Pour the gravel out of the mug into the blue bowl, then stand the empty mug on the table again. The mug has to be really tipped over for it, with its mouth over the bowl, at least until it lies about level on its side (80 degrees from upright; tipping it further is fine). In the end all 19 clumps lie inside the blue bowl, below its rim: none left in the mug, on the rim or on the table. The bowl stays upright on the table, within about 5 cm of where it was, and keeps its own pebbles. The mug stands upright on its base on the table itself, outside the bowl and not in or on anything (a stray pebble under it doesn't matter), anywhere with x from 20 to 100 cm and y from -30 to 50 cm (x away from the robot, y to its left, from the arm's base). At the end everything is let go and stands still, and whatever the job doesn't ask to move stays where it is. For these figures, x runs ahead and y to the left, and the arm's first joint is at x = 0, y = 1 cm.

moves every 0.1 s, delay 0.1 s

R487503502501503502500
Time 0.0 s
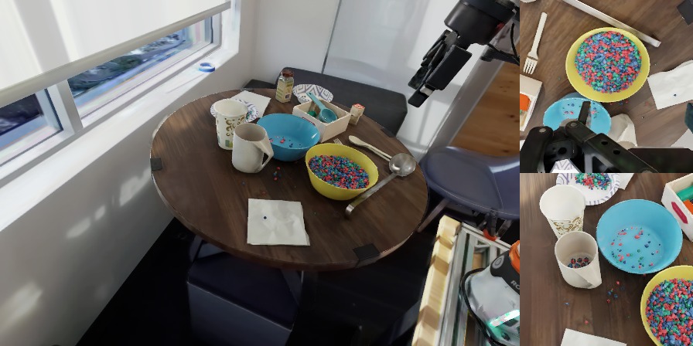C540 R579557372478597506461497408088e694499300

R474507504502506505500
R453514508505511509500
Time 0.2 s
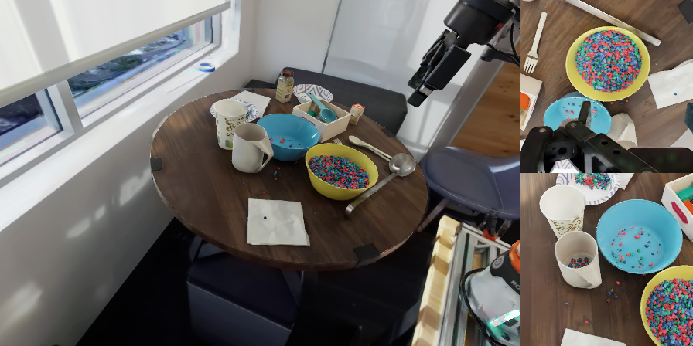C540 R578557373477597507460497408088e693498301

R437520509506514511500
R428525511508517513500
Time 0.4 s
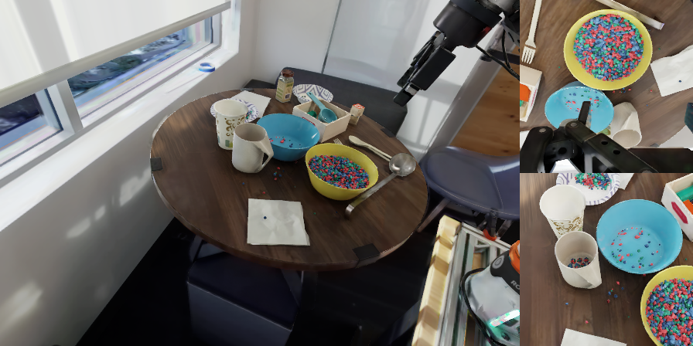C540 R571559374473595511456498410088e691497301

R424528514508519514500
R424531517509521514500
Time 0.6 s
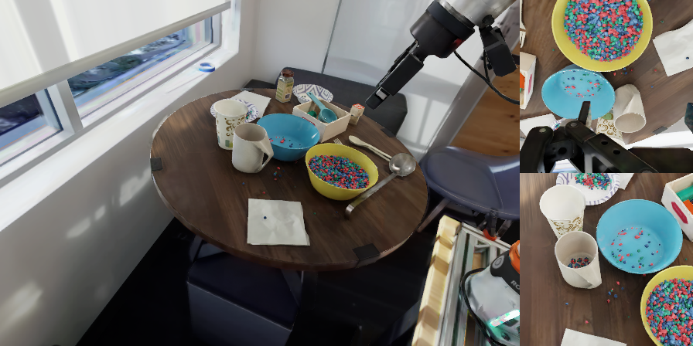C540 R560562375467592519449499414088e685494302

R425533520510522515500
R431533521512522513500
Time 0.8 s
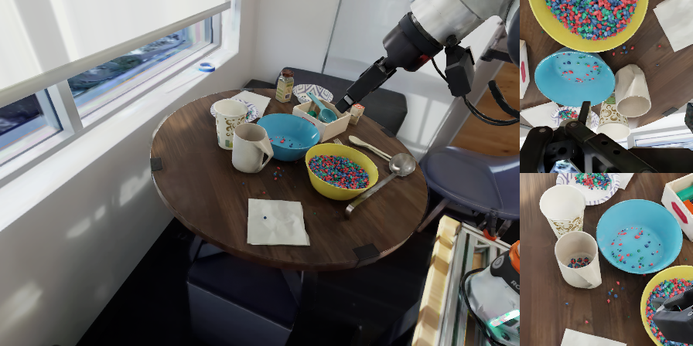C540 R549566377462588527440499420088e676490303

R436532520512521512500
R445528518511518511500
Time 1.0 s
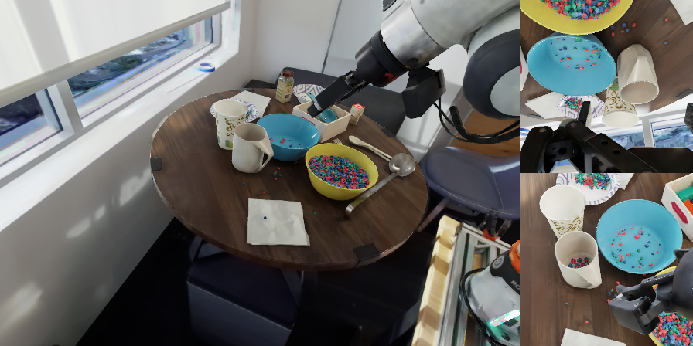C540 R539571380460583538432500427088e665488302

R450522517510516511500
R456518516509515510500
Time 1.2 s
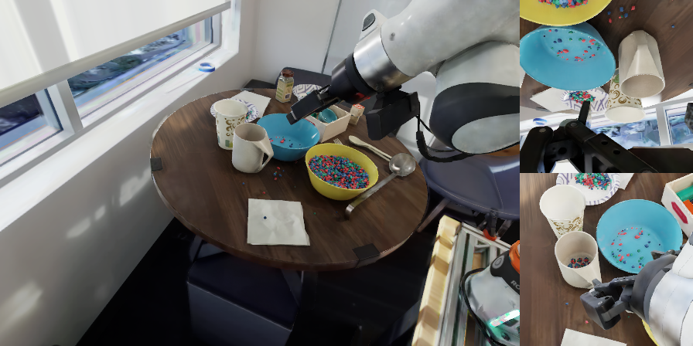C540 R531577382459578547425501434088e653487300

R460517516510515509500
R461519517512516509500
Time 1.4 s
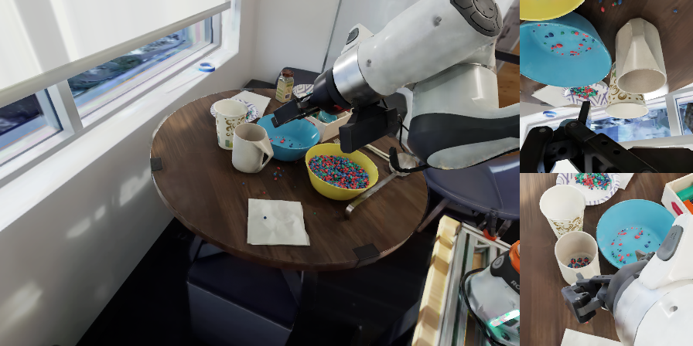C540 R525580384459574553421500439088e642489297

R462521520516518509500
R468522521518519508500
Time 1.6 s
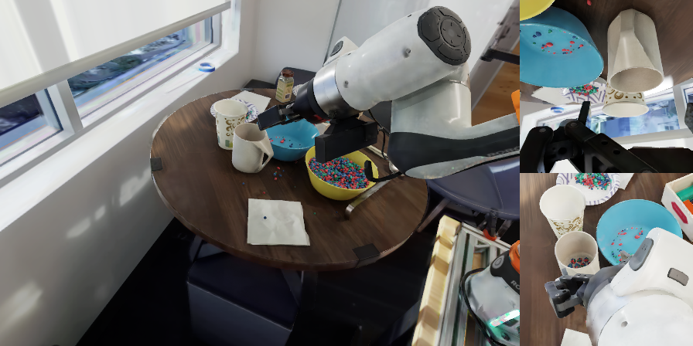C540 R519584385460571558416498445088e632493293

R473522522520518506500
R483513518516513504500
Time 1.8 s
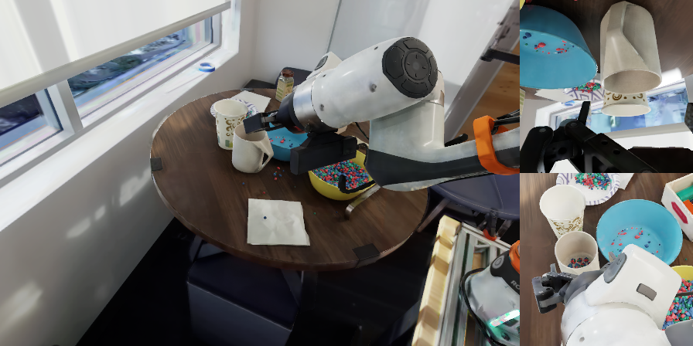C540 R514588387463566565412497453088e623500287

R490504514513509503500
R495496511509505502500
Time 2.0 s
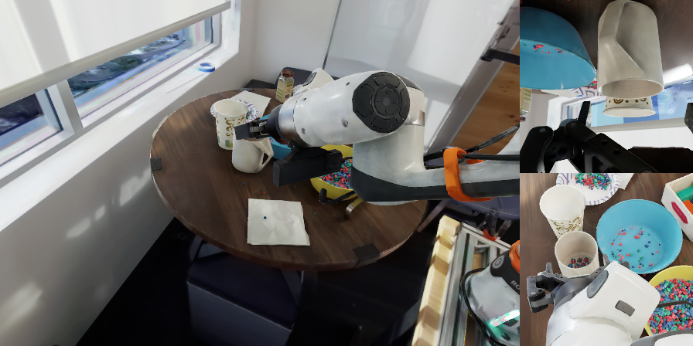C540 R512592389466561572409499458088e616507281

R496494507505503501500
R496495505503502501500
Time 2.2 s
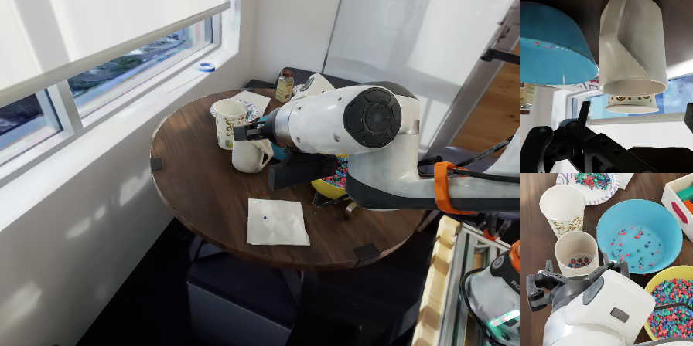C540 R512592390467558575409500459088e614511278

R496496505
R497497504
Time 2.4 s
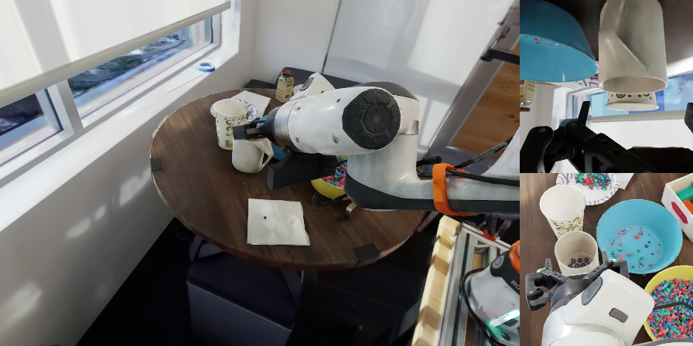C540 R511591390467557575409500460088e614512277

R499499502
hold
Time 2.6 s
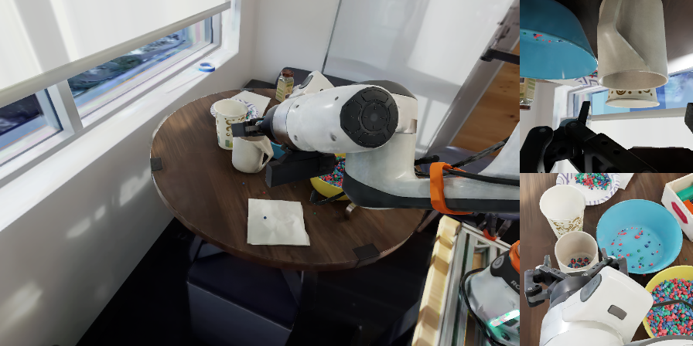C540 R511590391467556576408500460088e613512277

hold
hold
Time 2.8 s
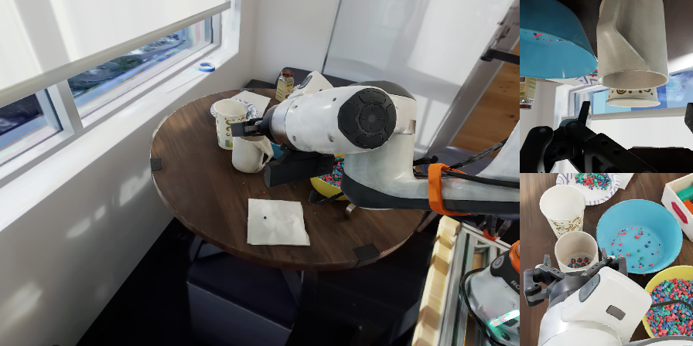C540 R511590391467556576408500461088e613513277

hold
hold
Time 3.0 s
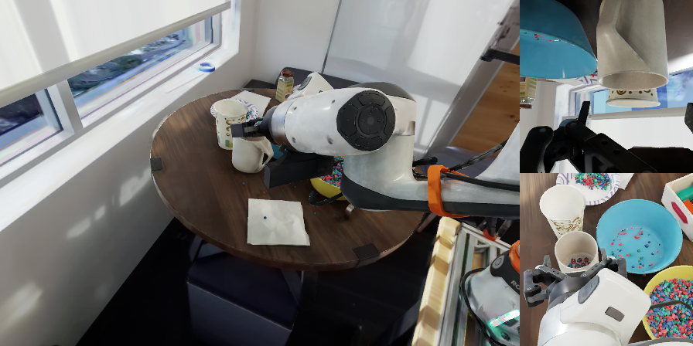C540 R511590391468556577408500461088e613513276

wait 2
R498508505
R495516511
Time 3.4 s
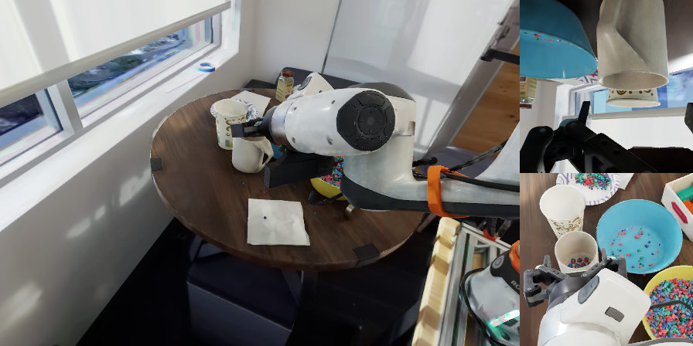C540 R511590391468556577408500461088e613513276

R493522515
R491522517
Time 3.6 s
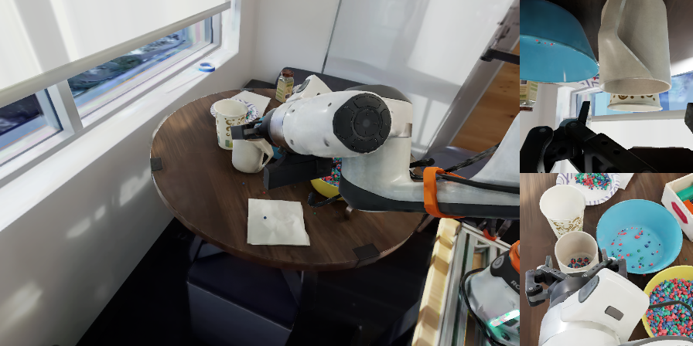C540 R511593392469556577408501462088e611514277

R490519515
R490514512
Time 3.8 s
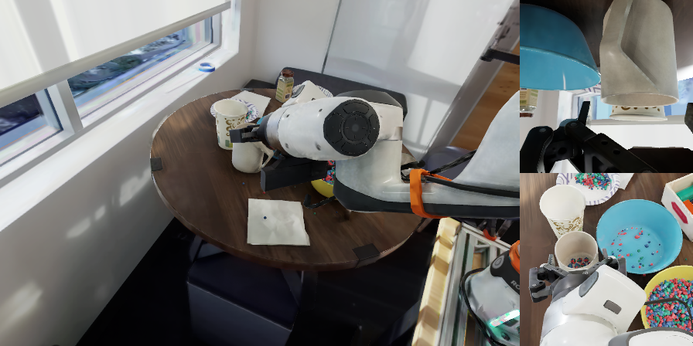C540 R510597395470557577407501462088e608515278

R491511509
R491508506
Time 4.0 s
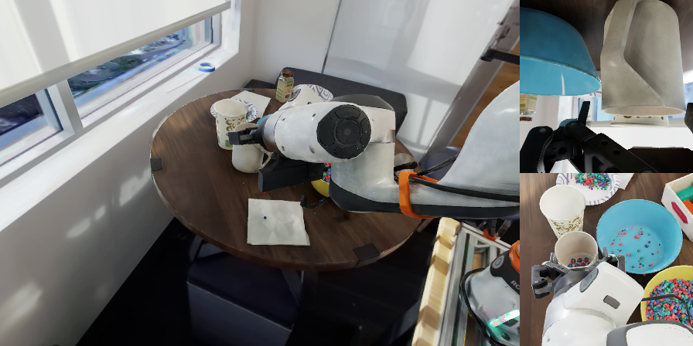C540 R510599397470557577407502463088e605517279

R492507505
R492506504
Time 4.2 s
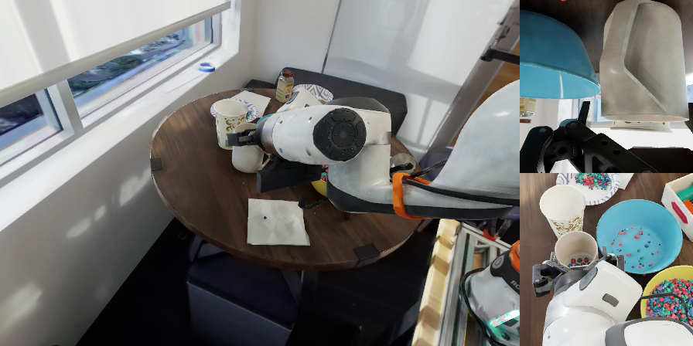C540 R509601398470557577407502463088e603519280

R492506505
R492505505
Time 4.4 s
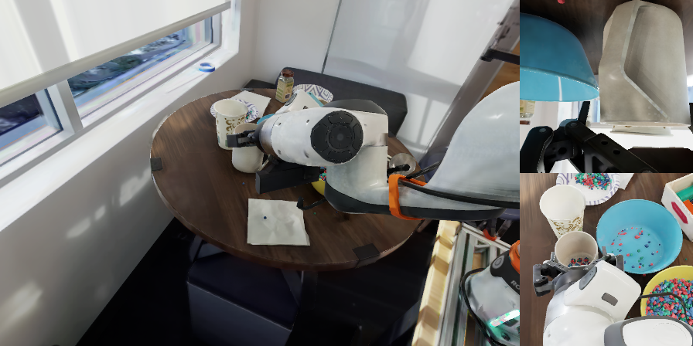C540 R509602398470556577407502463088e602519280

R493503504
R494501502
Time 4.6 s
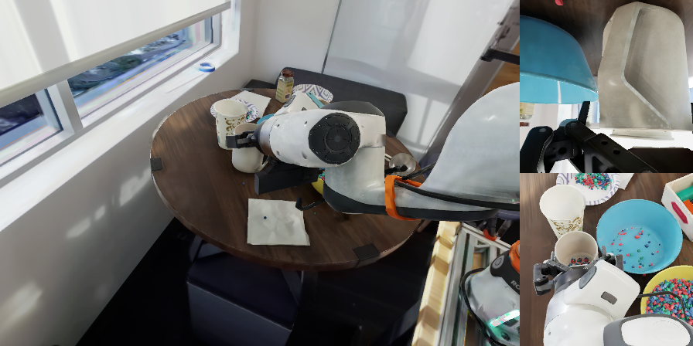C540 R509603399470556577407502463088e601520281

R494499500
R494499499
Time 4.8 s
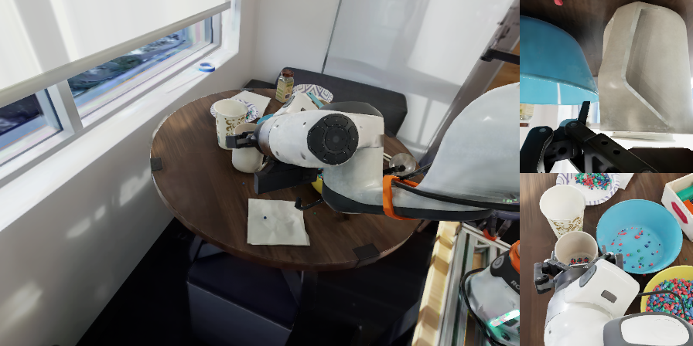C540 R509604400470556577407502463088e601520281

R494499499
R495499499
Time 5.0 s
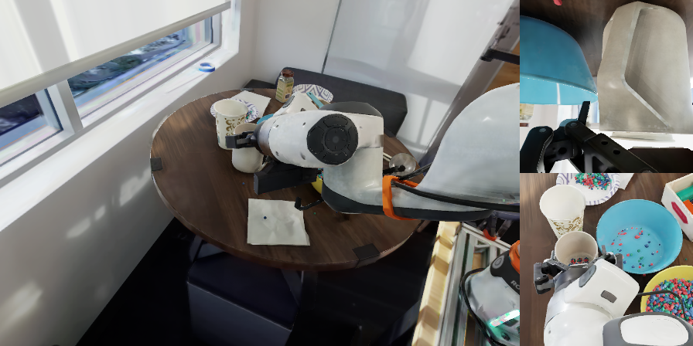C540 R508603400470556577407502463088e601521281

R496499500500498501460
R498499500500499501460
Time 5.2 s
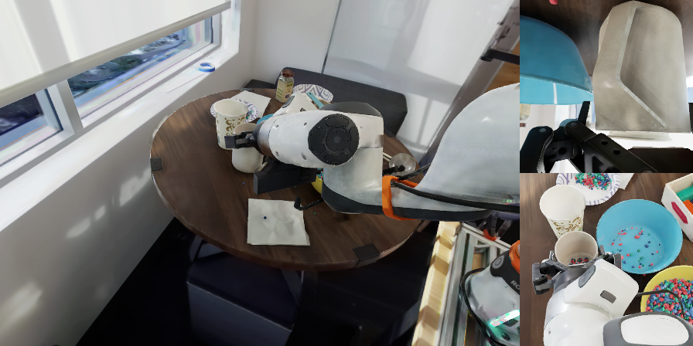C540 R507603399469556577408501462087e600521281

R499500500500500501460
R500500500500500500460
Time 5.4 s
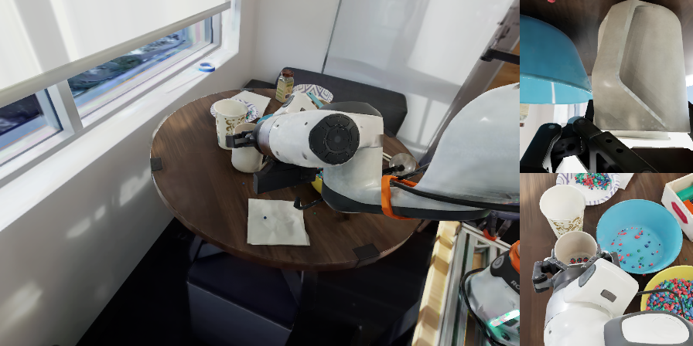C540 R507603399468556577408500461079e600521281

R500500500500500500460
R500500500500500500460
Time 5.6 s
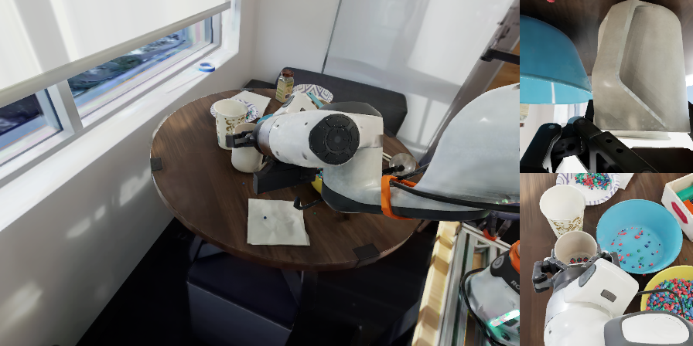C540 R507603399468556577408500461079e600521281

R500488500
R500477500
R500455500
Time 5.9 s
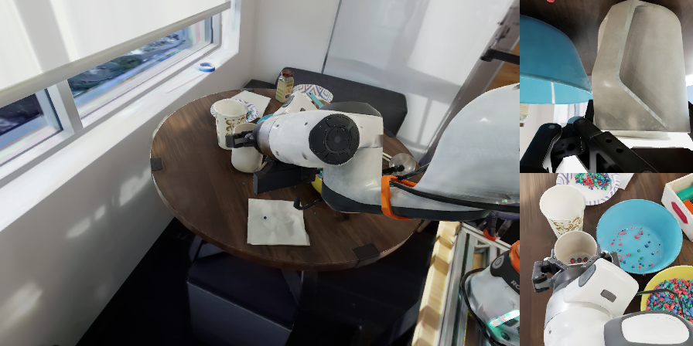C540 R507603400468556577408500461079e600521281

R502437499
R505428497
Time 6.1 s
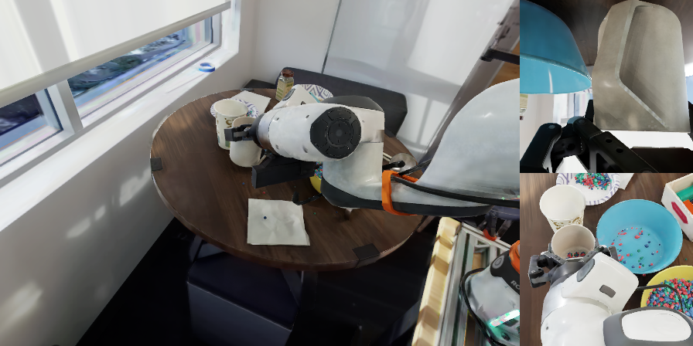C540 R506597400467553578408499461079e602520280

R507427495497500496490
R512443498497499492490
